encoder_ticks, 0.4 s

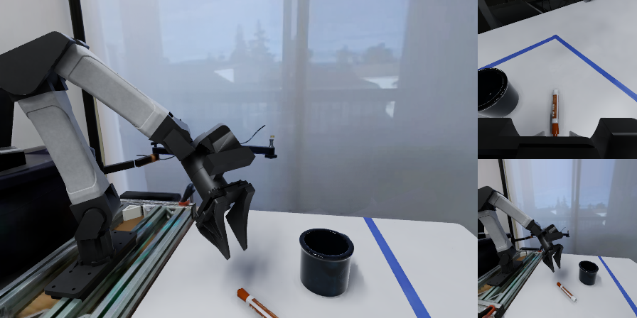R joints 20 75 34 -16 43 45, 287 5 103, 61 -51 -60, -63 -77 1, 39. Camera 375 -425 403, -17 95 -28, 99 17 -2
2278,2902,2435,1870,2543,2566,39

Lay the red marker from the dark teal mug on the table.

2281,2910,2442,1865,2544,2574,38
